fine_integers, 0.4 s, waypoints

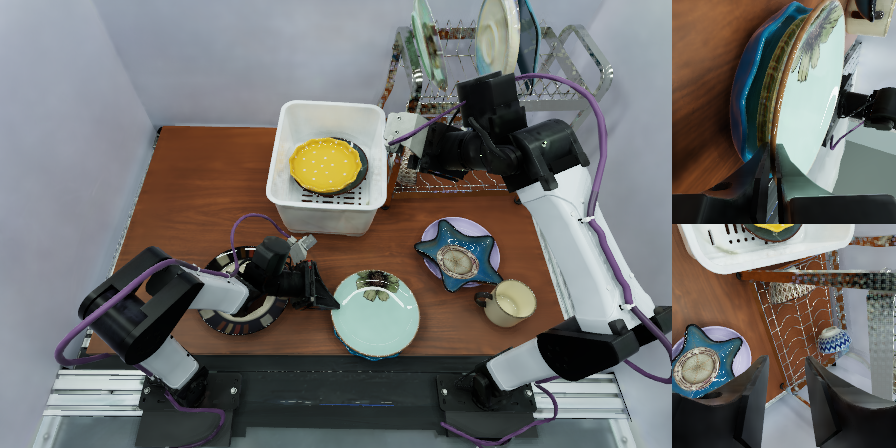R 349 -159 361, 61 38 -70, 79 -20 58, 30. L 181 14 52, 14 -86 -50, -9 -51 85, 5. Camera -114 27 875, 52 -2 -85, 0 -100 2
34854,-15886,36073,20233,18806,11464,2983,18109,1427,5213,20995,-113,1992,494

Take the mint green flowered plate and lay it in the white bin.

34808,-15901,36142,20212,18948,11351,3020,18937,1158,5772,20911,-75,2261,0
